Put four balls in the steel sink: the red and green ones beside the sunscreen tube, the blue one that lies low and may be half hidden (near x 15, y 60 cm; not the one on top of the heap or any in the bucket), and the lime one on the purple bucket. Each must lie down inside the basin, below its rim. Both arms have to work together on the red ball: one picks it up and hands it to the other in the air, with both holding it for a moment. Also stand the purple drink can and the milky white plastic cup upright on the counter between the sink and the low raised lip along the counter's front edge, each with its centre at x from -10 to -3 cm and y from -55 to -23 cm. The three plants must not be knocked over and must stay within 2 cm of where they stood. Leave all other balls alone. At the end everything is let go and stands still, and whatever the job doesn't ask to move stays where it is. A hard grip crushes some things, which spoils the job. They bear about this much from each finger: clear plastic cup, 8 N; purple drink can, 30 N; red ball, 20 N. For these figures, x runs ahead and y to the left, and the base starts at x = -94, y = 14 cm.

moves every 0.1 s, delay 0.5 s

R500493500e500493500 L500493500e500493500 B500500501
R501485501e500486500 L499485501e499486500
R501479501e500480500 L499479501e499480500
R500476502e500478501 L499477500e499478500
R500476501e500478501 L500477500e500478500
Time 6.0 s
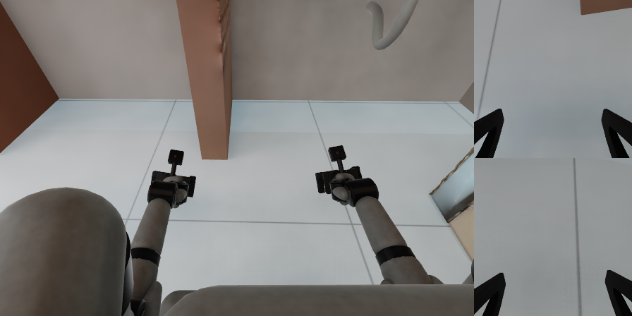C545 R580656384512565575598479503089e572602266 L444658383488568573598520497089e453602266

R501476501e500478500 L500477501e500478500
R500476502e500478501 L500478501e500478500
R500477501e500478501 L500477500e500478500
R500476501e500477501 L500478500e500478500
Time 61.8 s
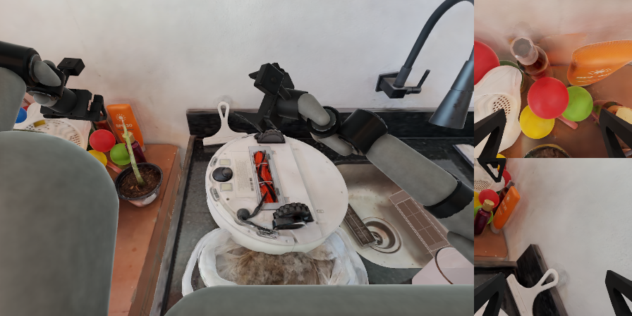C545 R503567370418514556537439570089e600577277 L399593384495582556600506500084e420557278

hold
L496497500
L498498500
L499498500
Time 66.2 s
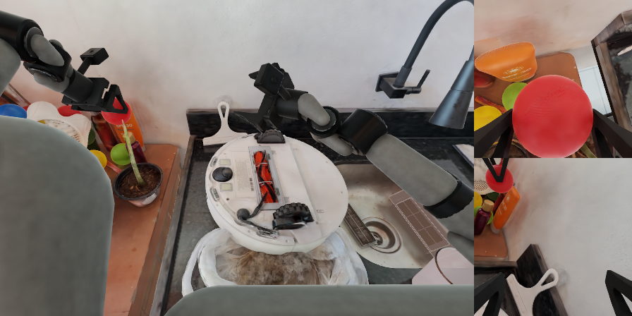C545 R503567370418514556537439570089e600577277 L424582379527583549595487471067e416544277

L572490500504516484500
L569492498503515485500
L562493497503514486500
L544493498503510489500
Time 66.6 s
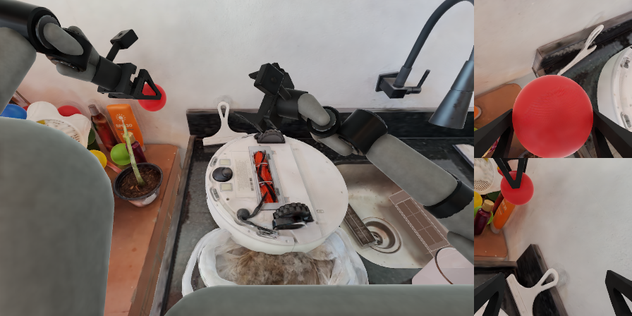C545 R503567370418514556537439570089e600577277 L454572381555569547580472446067e418548279

L531496497501507493500
L516498498500504497500
L508500498
L502498499
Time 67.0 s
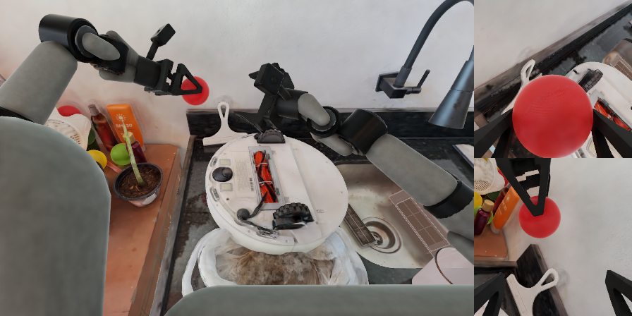C545 R503567370418514556537439570089e600577277 L479569382576553537561461431067e423554283

L501499499
L501500498
L501500499
hold
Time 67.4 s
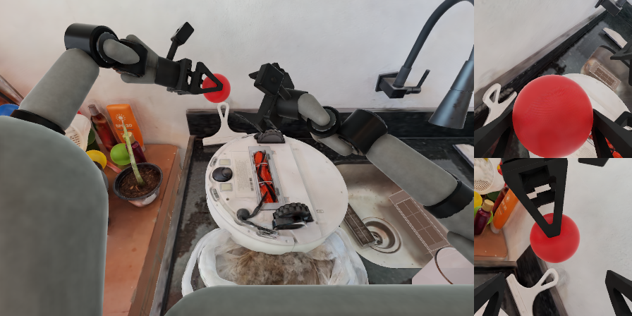C545 R498567370418514555537439570089e596577278 L482568381581547534554458427067e422556285

hold
hold
hold
R493500505
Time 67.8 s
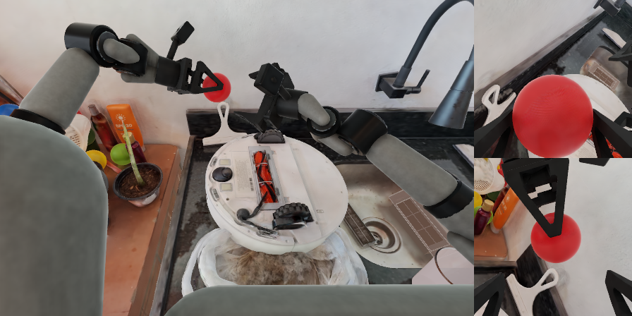C545 R498567370418514555537439570089e595577278 L482568381582547534554458427067e422556285

R486501510
R478502515
R474501518
R475500517501499500500
R476499515
R480499511
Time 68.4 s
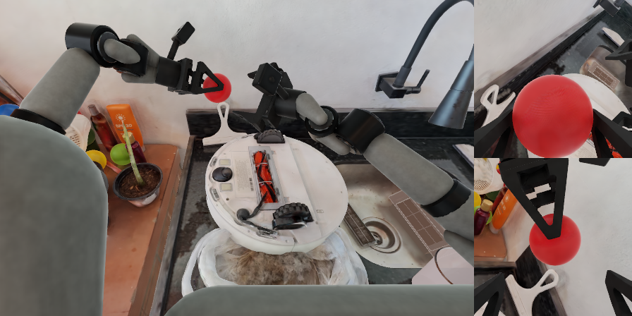C545 R497567371418514555537439570089e594577279 L483568380582547533554458427067e422556285

R482498507
R490498503501499500495
R496498500501499499495
R498498498500499500494
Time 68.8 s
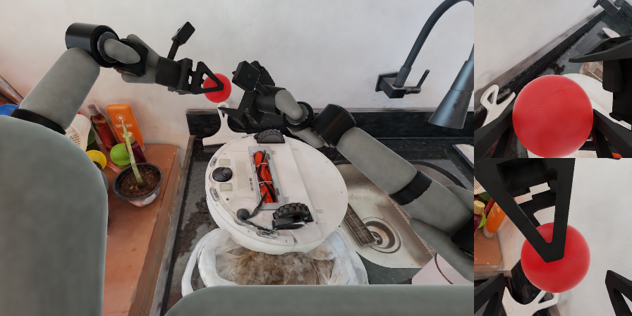C545 R487569379418514556537439570089e585578286 L483568380582547533554458427067e422556285

R498499498500499500494
R498499498500499500494
R499499498500499500494
R499499498500499500494
